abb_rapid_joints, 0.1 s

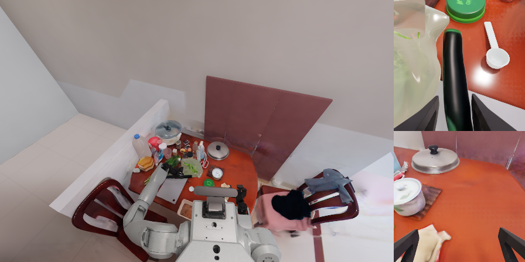R joints 31 -3 -2 127 -3 -27 1, 446 -236 151, 93 1 -36, 1 -100 -1, 89. L joints 16 43 -25 -86 1 7 78, 542 237 97, -2 -70 -71, -100 2 1, 37. Camera -97 57 1383, 69 4 -72, 6 -100 -1
T_ROB_R: MoveAbsJ [30.8,-2.7,-2.0,126.5,-3.4,-27.0,0.6], vmax, fine, tool0;
T_ROB_R: g_MoveTo 89.1;
T_ROB_L: MoveAbsJ [16.3,43.4,-24.6,-86.2,1.4,7.2,77.8], vmax, fine, tool0;
T_ROB_L: g_MoveTo 36.8;

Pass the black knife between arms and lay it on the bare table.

T_ROB_R: MoveAbsJ [30.5,-3.3,-1.8,126.8,-3.4,-27.8,1.5], vmax, fine, tool0;
T_ROB_L: MoveAbsJ [16.5,43.6,-24.7,-86.6,1.4,7.6,78.0], vmax, fine, tool0;
T_ROB_L: g_MoveTo 0.0;
